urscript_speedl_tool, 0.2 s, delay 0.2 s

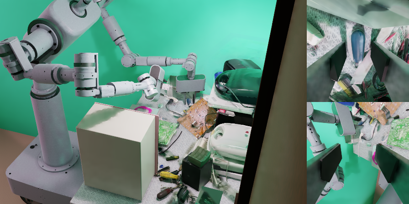R 42 1028 1525, 27 64 72, -22 77 -60, 60. L 204 1271 1749, 1 99 12, 100 -2 8, 43. Camera 1293, 0 59 81, 100 0 0

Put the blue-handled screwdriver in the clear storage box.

speedl(in_tool([0.000, 0.000, 0.000, 0.00, 0.00, 0.00]), a=5) # right
rq_move(80) # right
speedl(in_tool([0.000, -0.004, 0.007, 0.01, 0.01, 0.00]), a=5) # left
rq_move(176) # left
